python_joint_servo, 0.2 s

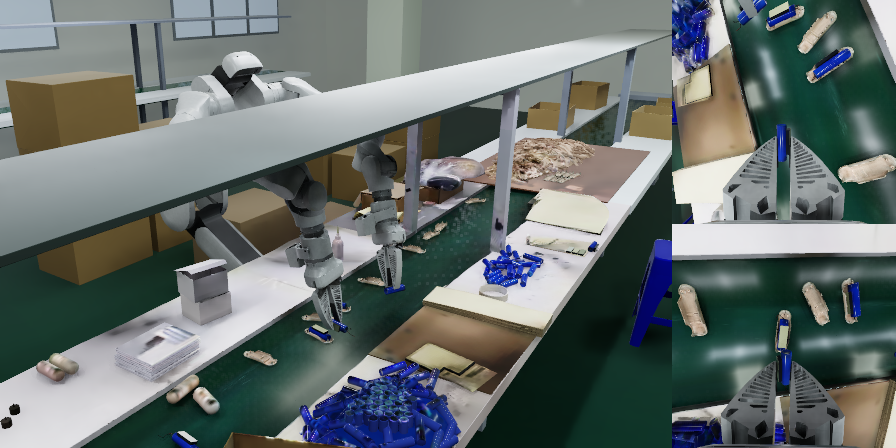R joints 34 -54 -95 -65 -49 65 33, 588 -333 67, 17 10 -98, 7 99 11, 24. L joints -26 21 92 -88 -4 46 -53, 601 -52 62, 29 -20 -94, -90 28 -34, 21. Camera 1361 -1474 828, -52 78 -34, 83 56 0
right.servo_j([0.600, -0.937, -1.649, -1.127, -0.862, 1.134, 0.576])
right.gripper.move(0.024)
left.servo_j([-0.457, 0.366, 1.607, -1.528, -0.073, 0.806, -0.921])
left.gripper.move(0.021)

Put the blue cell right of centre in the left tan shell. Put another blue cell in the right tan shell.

right.servo_j([0.605, -0.954, -1.700, -1.139, -0.376, 0.913, 0.969])
right.gripper.move(0.010)
left.servo_j([-0.382, 0.636, 1.570, -1.818, -0.072, 0.719, -0.782])
left.gripper.move(0.009)
